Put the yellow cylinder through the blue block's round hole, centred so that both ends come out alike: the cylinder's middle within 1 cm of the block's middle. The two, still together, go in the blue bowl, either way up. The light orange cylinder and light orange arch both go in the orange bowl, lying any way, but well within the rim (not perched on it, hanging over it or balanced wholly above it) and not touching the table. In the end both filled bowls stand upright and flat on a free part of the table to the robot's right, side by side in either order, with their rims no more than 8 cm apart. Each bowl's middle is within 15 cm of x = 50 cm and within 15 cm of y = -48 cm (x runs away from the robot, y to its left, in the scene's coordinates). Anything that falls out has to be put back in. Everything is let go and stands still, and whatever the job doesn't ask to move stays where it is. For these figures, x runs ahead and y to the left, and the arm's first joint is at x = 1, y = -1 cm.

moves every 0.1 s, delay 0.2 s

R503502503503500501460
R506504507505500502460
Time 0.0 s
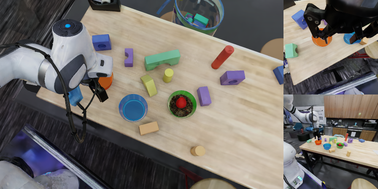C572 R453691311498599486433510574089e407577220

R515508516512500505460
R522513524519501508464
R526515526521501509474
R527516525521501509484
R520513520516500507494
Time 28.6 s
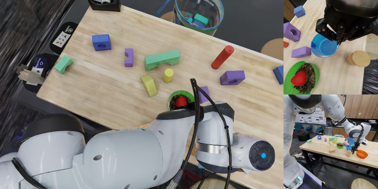C572 R570711270501598520505480598003e462596242

R497501499
R498501499
R498501499
hold
hold
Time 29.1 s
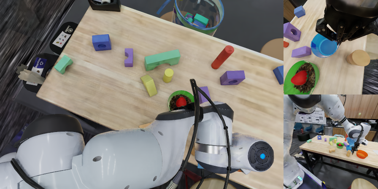C572 R570712270501598521505479598003e462596242

hold
R499501499500500501532
R499501499500500501532
R500500499500500501530
R503496501500501500520
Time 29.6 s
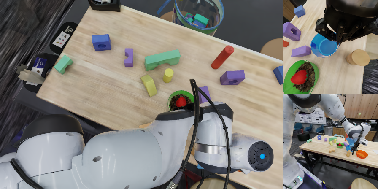C572 R569712270501598520504480598009e462596242

R506494502501501499510
R506494502
R506494502
R504495502
R502497502
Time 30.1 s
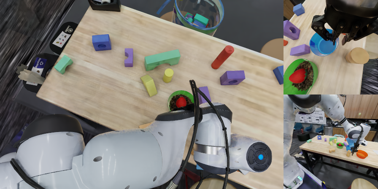C572 R568713269500598520504480598034e462596242

hold
hold
hold
R499493499
R499485498
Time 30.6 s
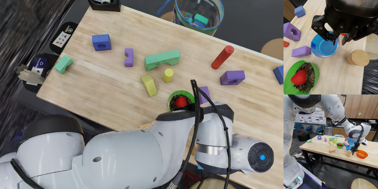C572 R570712270501598521505479598034e462595241

R496472498500499500500
R493461499500498500500
R477455511500491497500
R462454522500485495500
R445457536500478493500
R431460545501474492500
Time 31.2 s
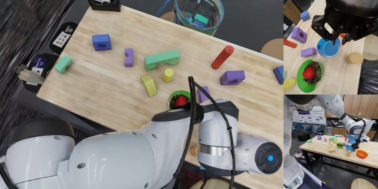C572 R568701272502597524501476597034e457592240

R423464549501471490500
R422467548502470489500
R423473547502470487500
R424478546502471487500
R425485547502471486540
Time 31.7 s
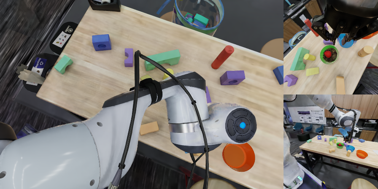C572 R546685293501596528469473591034e439583236

R425490548503471486540
R426496549503471486540
R427499550504471486540
R428501551505471487534
R429502552505471487524
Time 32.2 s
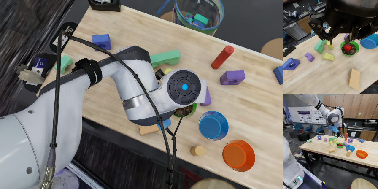C572 R518679314502594533435476572060e423578231

R430503552505472487515
R431503553505472487505
R431505554506472488500
R432506554506471488500
R433508554506471488500
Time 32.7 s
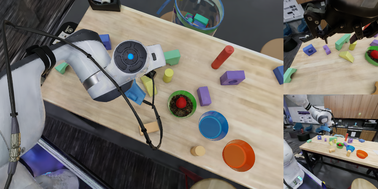C572 R490679336500592538411483543089e416577229

R435510556506472488500
R439514556505473488500
R443517556505474489500
R458524551504480491500
R472530547504485493500
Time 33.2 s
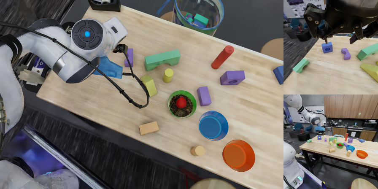C572 R462681356497590543401493508089e415578232

R488530536503491495500
R498528527502494496500
R504518519502497497500
R505509514502498497500
R504503510503498497500
